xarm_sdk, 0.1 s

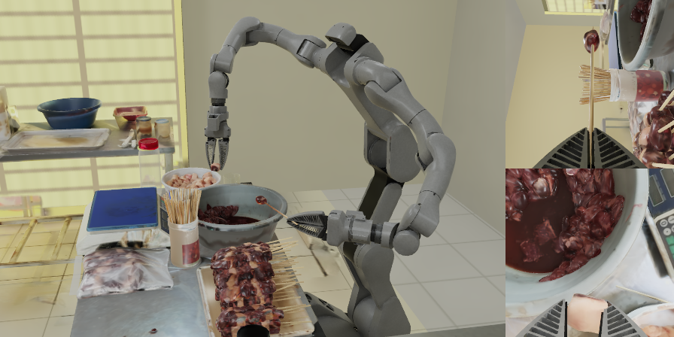R 449 -187 205, 9 16 -98, 87 -49 0, 33. L 384 404 225, 77 -64 -1, -1 1 -100, 2. Camera 968 1692 905, -32 -88 -34, -94 34 0
right.set_servo_cartesian([448.7, -187.1, 205.2, 179.8, -10.8, 60.8])
right.set_gripper_position(233)
left.set_servo_cartesian([384.0, 403.9, 224.8, -90.4, 0.0, -129.9])
left.set_gripper_position(16)

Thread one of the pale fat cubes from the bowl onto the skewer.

right.set_servo_cartesian([446.0, -160.5, 206.4, 180.0, -10.5, 64.2])
right.set_gripper_position(216)
left.set_servo_cartesian([384.1, 404.0, 224.7, -90.4, 0.0, -130.0])
left.set_gripper_position(0)
